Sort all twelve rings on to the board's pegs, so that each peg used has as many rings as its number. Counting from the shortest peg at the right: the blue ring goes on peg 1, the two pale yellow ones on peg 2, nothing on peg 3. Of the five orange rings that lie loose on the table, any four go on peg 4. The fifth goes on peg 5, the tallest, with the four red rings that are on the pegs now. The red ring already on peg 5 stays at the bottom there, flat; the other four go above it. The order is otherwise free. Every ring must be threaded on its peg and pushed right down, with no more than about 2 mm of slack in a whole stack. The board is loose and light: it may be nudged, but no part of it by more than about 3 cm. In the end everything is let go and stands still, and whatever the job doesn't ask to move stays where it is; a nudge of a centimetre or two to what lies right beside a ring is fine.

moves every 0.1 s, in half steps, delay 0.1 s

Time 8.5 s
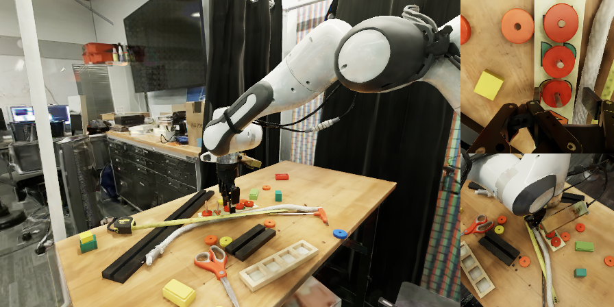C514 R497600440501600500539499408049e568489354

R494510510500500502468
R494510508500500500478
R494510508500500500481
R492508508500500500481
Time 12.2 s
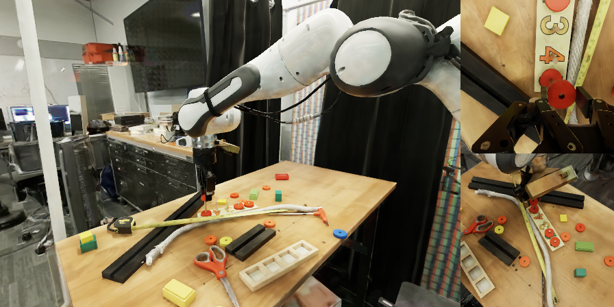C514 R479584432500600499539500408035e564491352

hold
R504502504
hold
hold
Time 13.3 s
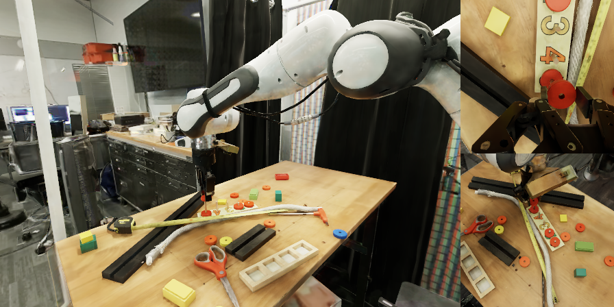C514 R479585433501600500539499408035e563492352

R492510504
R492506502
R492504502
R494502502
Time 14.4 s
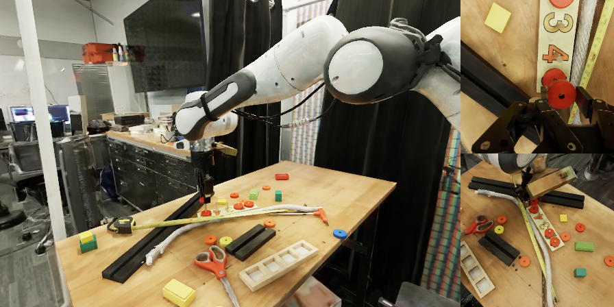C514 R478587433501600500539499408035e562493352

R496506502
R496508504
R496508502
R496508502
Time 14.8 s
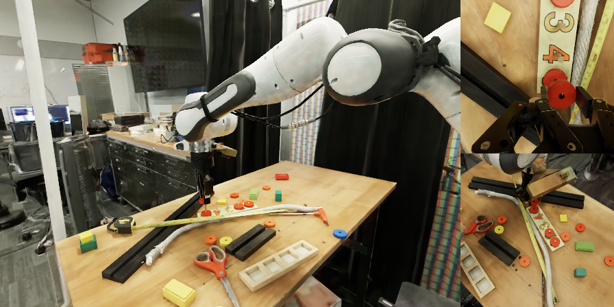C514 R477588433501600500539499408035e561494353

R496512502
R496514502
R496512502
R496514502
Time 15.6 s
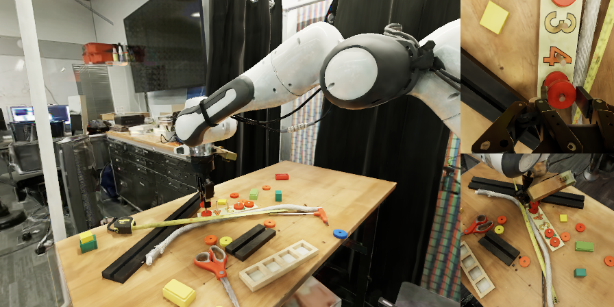C514 R478592433502600499539498408035e560495353

R502522498
R502522498
R502522496
R502520496
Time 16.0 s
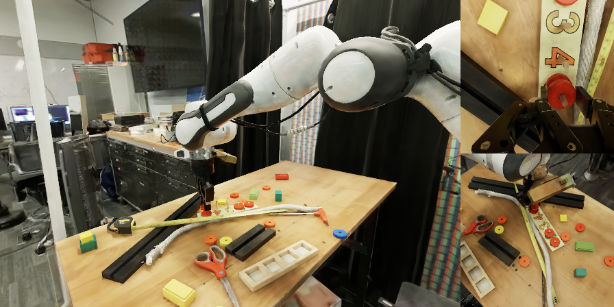C514 R478594433502600499539498408035e560496354

R502520496
R502522496
R502520496
R500516496
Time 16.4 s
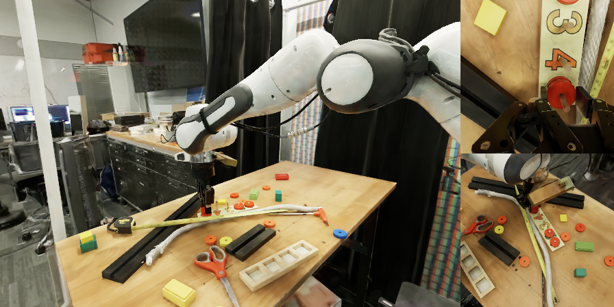C514 R478597433502600499539498408035e560497354

R500510496
R500508496
R500508496
R500508496
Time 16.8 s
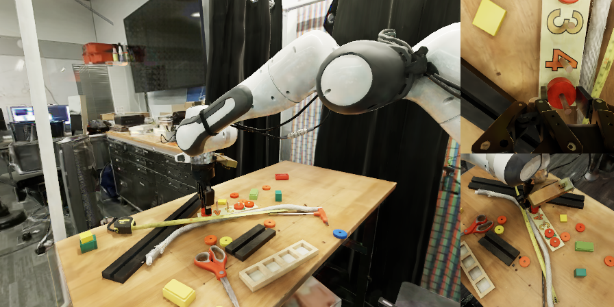C514 R478597434502600500539499408035e560497354

R502508496
R500500500500500500490
hold
hold
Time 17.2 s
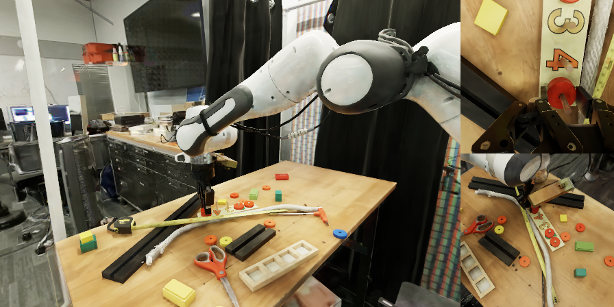C514 R478597434502600500539499408035e560497354

hold
R500500500500500500516
R500498500500500500516
R500498500500500500516
R500498500500500500508
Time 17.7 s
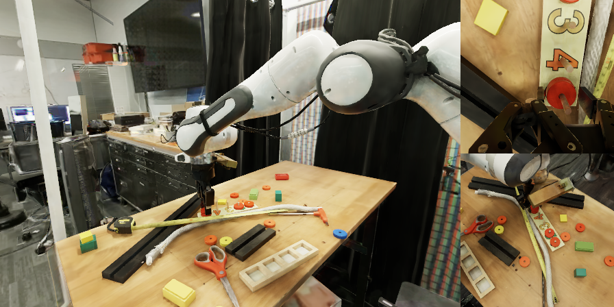C514 R478597434502600500539499408051e560497354

R500484500
R500470500
R500446500
R502424498
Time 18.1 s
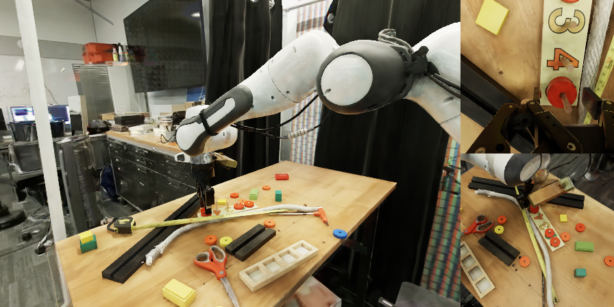C514 R477596434501600501539500408051e560496354

R520420501
R536426505
R564446514
R585464519496502498500
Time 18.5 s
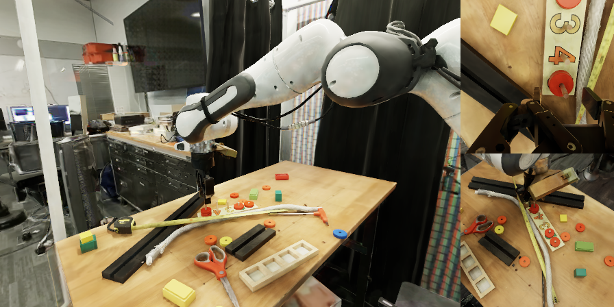C514 R479586436500600502537501407051e562493353

R590478515
R598488515
R598492513496496502500
R578494507
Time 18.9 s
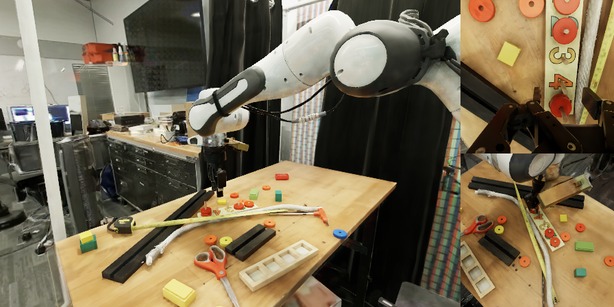C514 R493585442502600501535500406051e567489354

R572502504498496504500
R566508502498496504500
R548508498498496504500
R540516495498494506500
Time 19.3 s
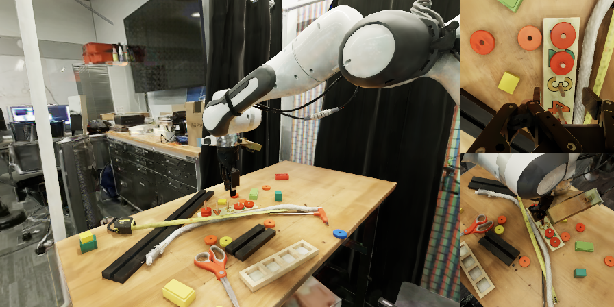C514 R501587445503600500534499406051e570487354

R530522495498494506500
R526522493498494506500
R520522493500494504500
R512518492500494504500
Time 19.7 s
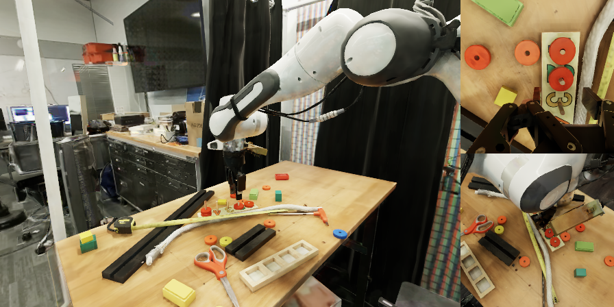C514 R505591445502600500534499406051e571487354

R506516492500494504500
R504514492498494504500
R502514494498494504500
R502516496500494504500
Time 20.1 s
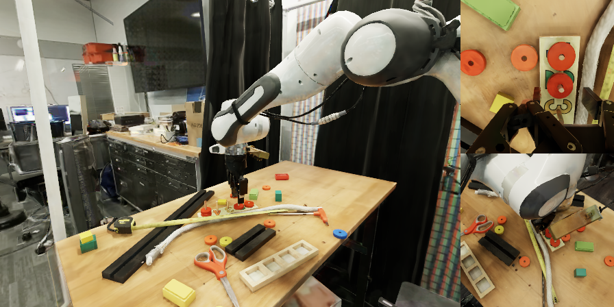C514 R506594445502600500534499406051e571487354

R500518498500496506500
R500516498500496504500
R500510498498494504500
R498504498498494504500
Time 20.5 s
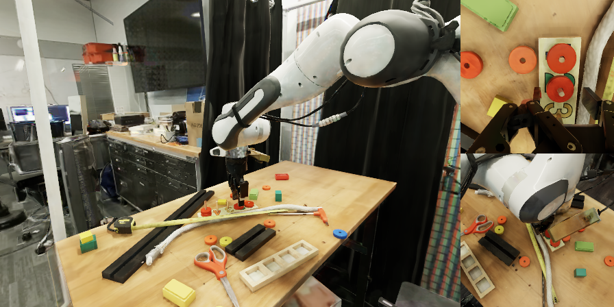C514 R506596444502600500534499406051e571487355

R498500498500494504500
R498498498500494504500
R498498498500494504500
hold
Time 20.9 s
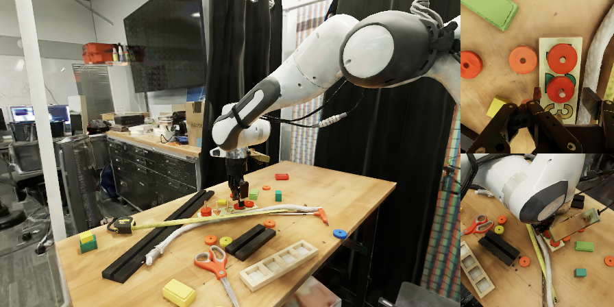C514 R506597445502600500535500406051e571487355

hold
hold
R502502498
R500506496498500502500
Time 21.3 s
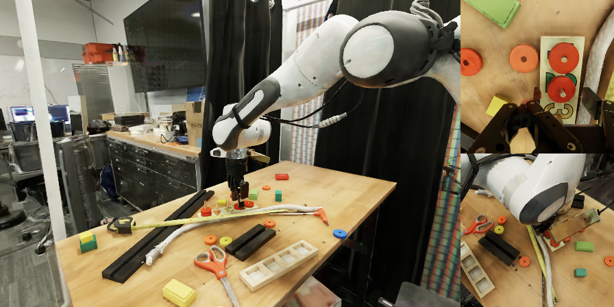C514 R506597445501600500537500407051e571487355

R500510496
R500516498
R498518498
R496520500
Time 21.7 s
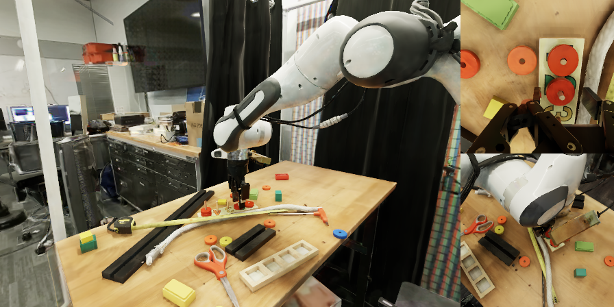C514 R506598444500600500537500407051e571487355

R494518500
R494516502
R492512502500500502465
R492508502500500502465
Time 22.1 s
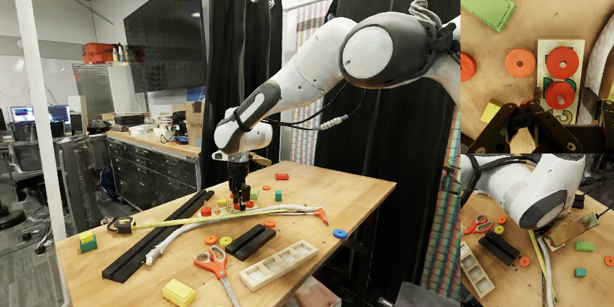C514 R506600444500600500537500407049e571487355

R494506502500500500468
R494504500500500500478
R494504500500500500481
R494504500500500500481
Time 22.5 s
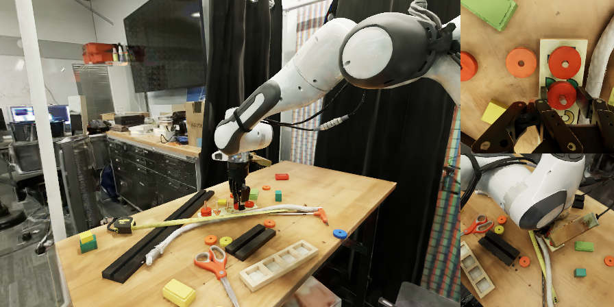C514 R506600444499600500537500407035e571487355

R498496496500500500481
R500488492
R502480490
R504472490
R508460490
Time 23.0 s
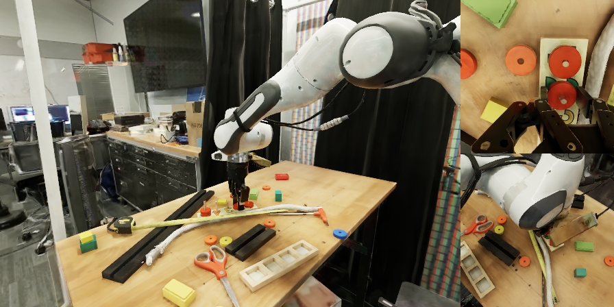C514 R505599444499600500537500407035e572487355

R512450488
R514430488
R514416486
R509416482
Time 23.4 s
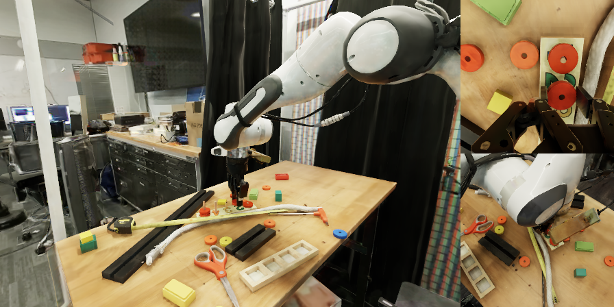C514 R505593444498600501537502407035e573485353

R499422482
R477438477498500494490
R457452475498502494490
R437468470498502492490
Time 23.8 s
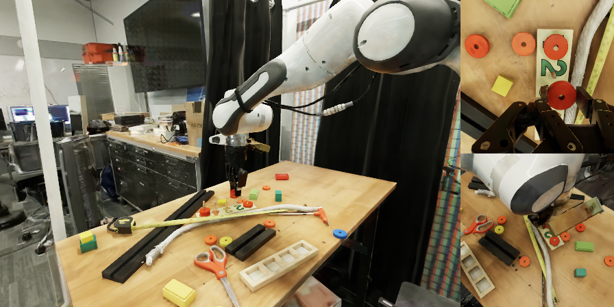C514 R501584441496600500539501408035e574482351

R423478469498504492490
R429488478500506492490
R436496486500506492490
R446500492500506492490
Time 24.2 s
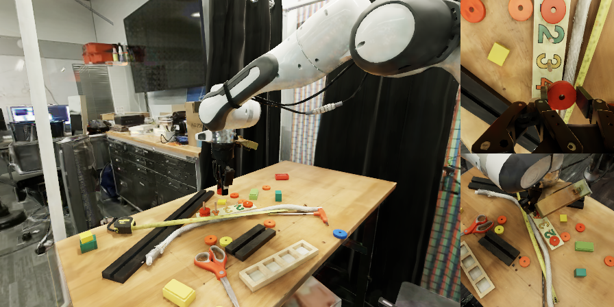C514 R490582435496600499539501408035e570484350

R456500497500506490490
R464498499502506490490
R472496501502506490490
R480496501502506492490
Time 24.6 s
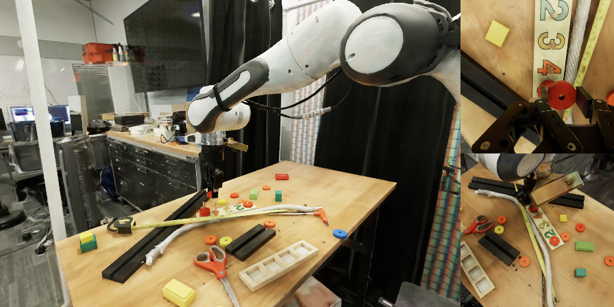C514 R483583434496600499539500408035e567487351

R484498501502506492490
R488500502502506492490
R488500500502504492490
R486500500502504492490
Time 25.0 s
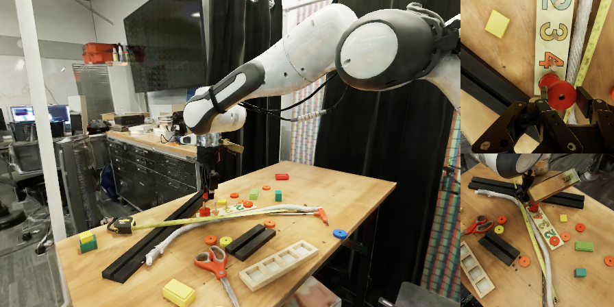C514 R480584433496600499539500408035e565489351

R486500498502504492490
R492498502502506490490
R496496504502506490490
R500494506502506490490
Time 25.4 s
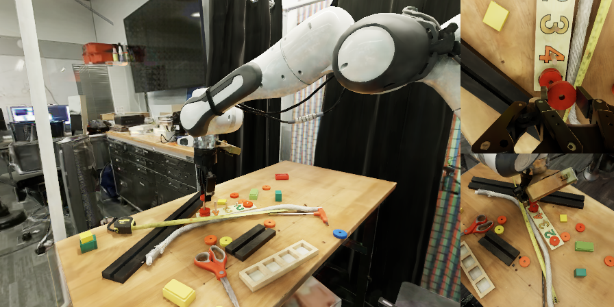C514 R478585432496600498539500408035e564490351

R504494506502506492490
R506494506502506492490
R506494504502506492490
R504494504502504492490
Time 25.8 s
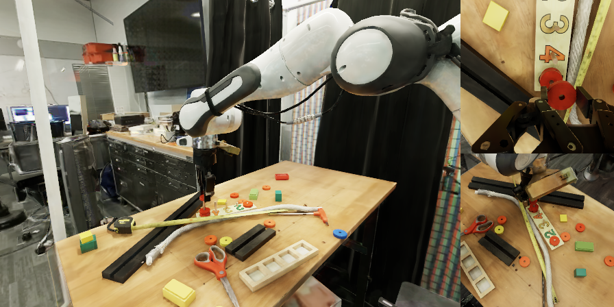C514 R478584432497600499538500407035e564490352

R502496504502502494490
hold
R502500504
R502502502
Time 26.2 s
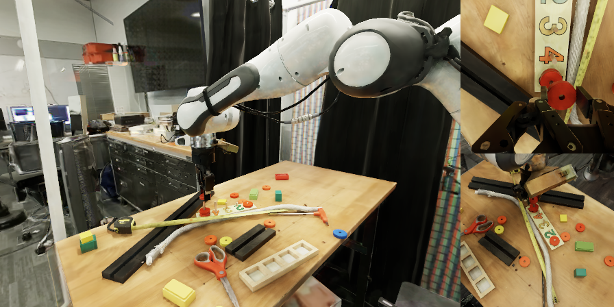C514 R478584433500600499537500407035e563491352

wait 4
R498504500
R494508500
R494510500
R492512502
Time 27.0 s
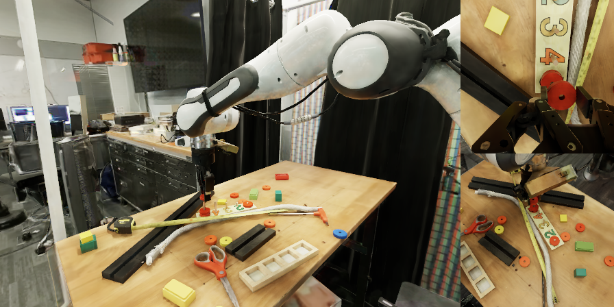C514 R478585433500600500537499407035e563492352

R492512502
R492512504
R492510504
R492508504
